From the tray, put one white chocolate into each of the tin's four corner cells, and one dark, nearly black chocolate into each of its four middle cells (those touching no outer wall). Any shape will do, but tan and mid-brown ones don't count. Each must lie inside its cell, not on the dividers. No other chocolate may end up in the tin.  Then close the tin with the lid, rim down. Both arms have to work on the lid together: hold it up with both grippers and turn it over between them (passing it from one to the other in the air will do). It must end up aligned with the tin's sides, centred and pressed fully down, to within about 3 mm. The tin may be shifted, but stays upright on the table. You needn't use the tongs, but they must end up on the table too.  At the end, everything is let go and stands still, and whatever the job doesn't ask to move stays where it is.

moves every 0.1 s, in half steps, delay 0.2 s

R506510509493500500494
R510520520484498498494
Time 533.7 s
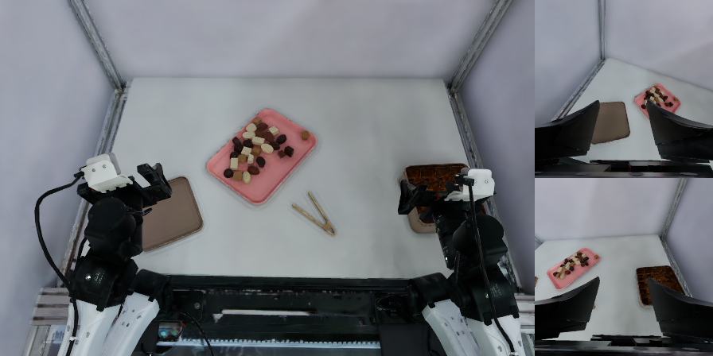C559 R581669348501505600600507499089 L427662353481507598596479520090

R518540539470496497483
R519552552457492497487
R514550558454484498478
R508540559457480497486
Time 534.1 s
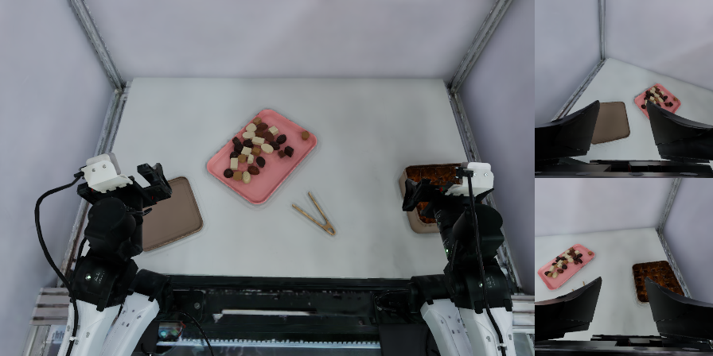C559 R585675352505517598600506494076 L427662353481507598596479520090

R508534559461480495478
R513530560464482495487
R518530559462484494479
R524530558462488494487
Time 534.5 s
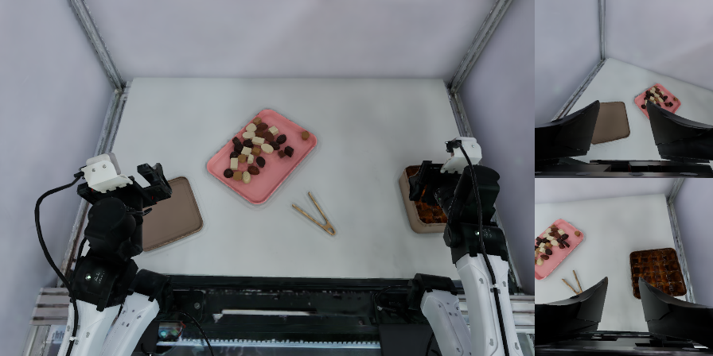C559 R589686361501545589600505497052 L427662353481507598596479520090

R527532558462488494479
R528534556462488494488
R531536556460490493479
R531536556459490494487
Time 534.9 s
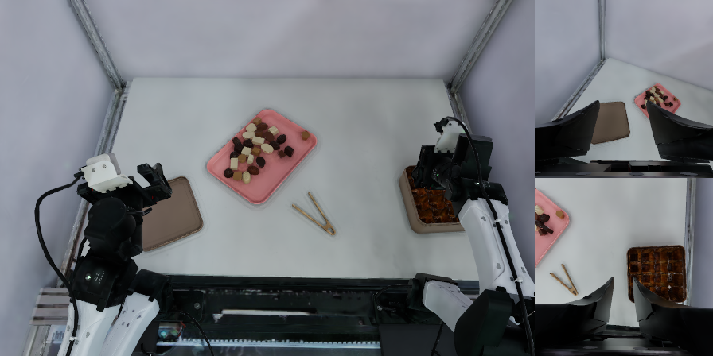C559 R592696370497566575600504500028 L427662353481507598596479520090

R529546555459492494491
R531556551460494493500
R525558539470496493488
R520552533480496493488
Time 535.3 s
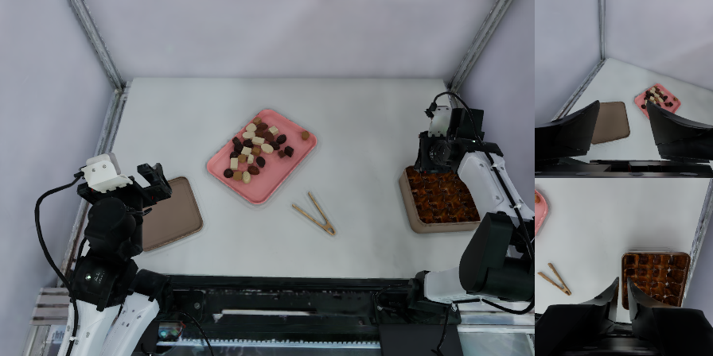C559 R596704380495581558600503505012 L427662353481507598596479520090

R512526517492498494494
R511500516
R509482514505500494500
R510480517506500495500
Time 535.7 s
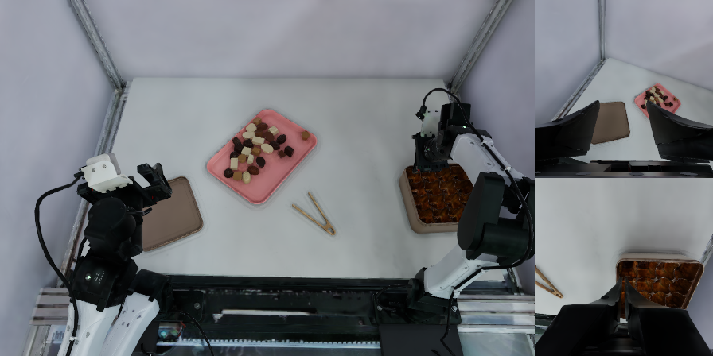C559 R598715383494588546600504506000 L427662353481507598596479520090

R508480516506500495500
R509482514505500496500
R506484512
R505490506
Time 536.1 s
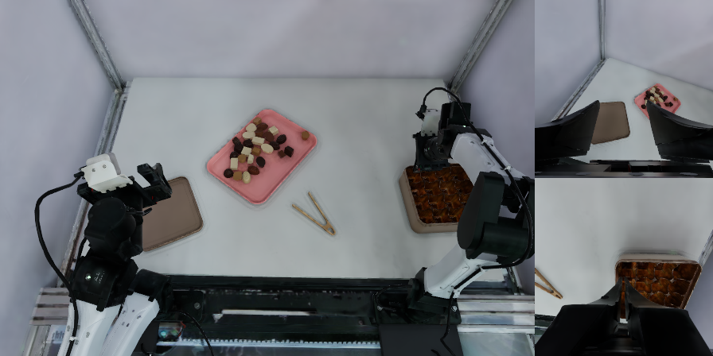C559 R598714384495588547600503506000 L427662353481507598596479520090

hold
hold
hold
hold
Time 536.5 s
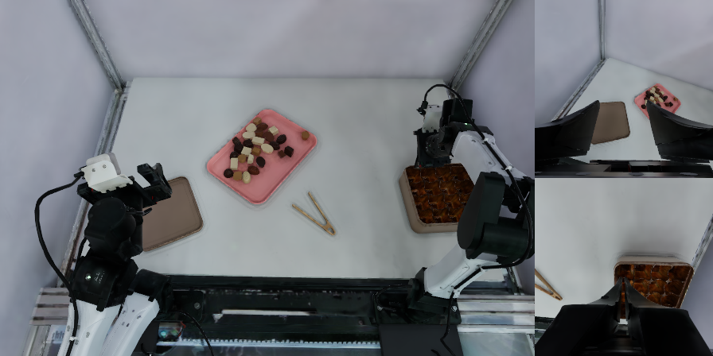C559 R599712386496587549600501506000 L427662353481507598596479520090

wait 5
R498514499
R500524500
R502540501
R502556504
R502562501
R503556502
R502540504
